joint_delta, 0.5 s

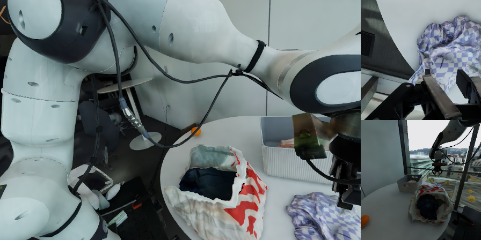R joints -1 29 -33 -98 17 122 21, 576 -322 203, -2 -1 -100, 87 49 -2, 40. Camera 205 -387 557, 36 84 -40, 86 -46 -20

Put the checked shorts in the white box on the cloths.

R447673577572578607462501
